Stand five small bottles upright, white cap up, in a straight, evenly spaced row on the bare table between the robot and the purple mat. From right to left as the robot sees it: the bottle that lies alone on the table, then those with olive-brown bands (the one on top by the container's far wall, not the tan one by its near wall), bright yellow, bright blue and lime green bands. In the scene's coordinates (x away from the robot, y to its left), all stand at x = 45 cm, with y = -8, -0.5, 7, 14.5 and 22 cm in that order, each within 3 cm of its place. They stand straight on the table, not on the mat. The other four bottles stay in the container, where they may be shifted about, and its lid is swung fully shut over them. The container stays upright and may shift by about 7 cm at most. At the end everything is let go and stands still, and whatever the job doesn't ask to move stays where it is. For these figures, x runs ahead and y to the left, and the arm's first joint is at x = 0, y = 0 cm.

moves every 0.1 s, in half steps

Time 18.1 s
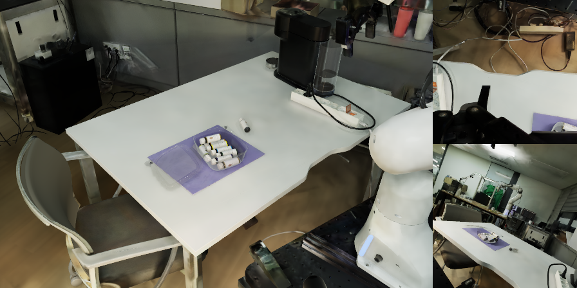C535 R585587470524596512428526436087e623537356

R489518520497486500462
R479536542492474499462
R475540548492472499464
R472550559489466499475
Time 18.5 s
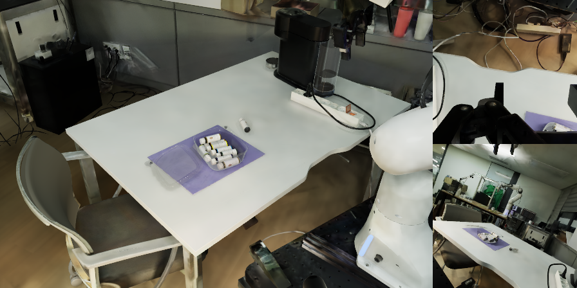C535 R582591474522597511434524429060e623534360

R470554569487462498485
R474548565490464498495
R472550569490460498500
R471550573490458498500
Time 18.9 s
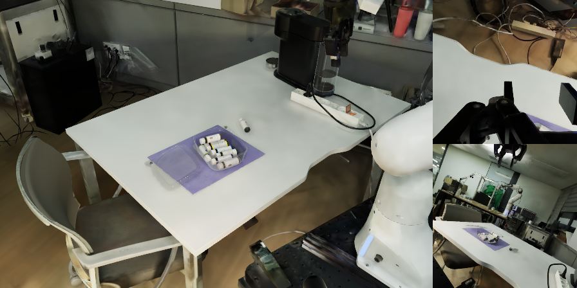C535 R578599481521597509445519418049e621529368

R474540568492462499500
R472542572490460498500
R469542577490458498500
R472536572493462498500
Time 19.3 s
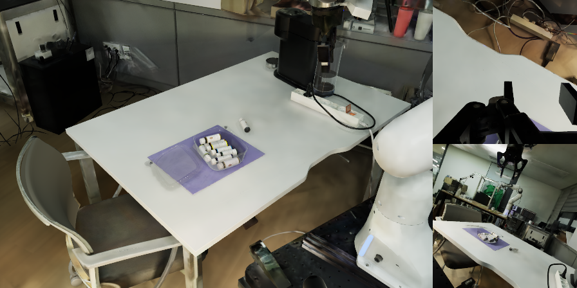C535 R573607490518598508464514408049e618524380

R470540576493460498500
R467544579492458499500
R471538573493462498500
R470542576493460498500
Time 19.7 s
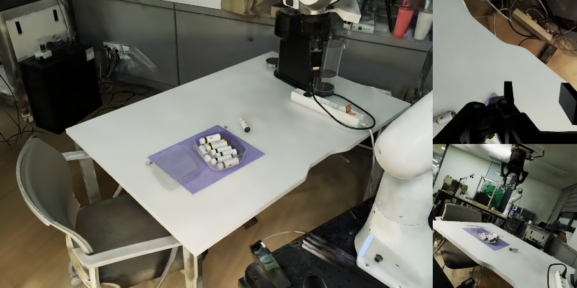C535 R569614497517598507480510403049e614521389

R466546580492458499500
R468540573492462499500
R466544574490460501500
R462548578491458502500
